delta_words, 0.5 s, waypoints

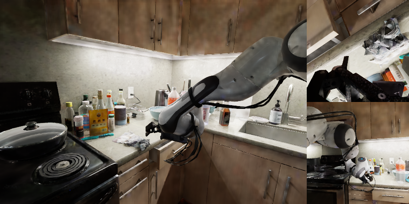R 9 332 755, -48 72 50, -87 -34 -36, 87. Camera 396, 0 18 98, 100 -3 0

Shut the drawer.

R right 109 down 34 away 15 tipnear 9 cw 17 tipleft 18 open 1
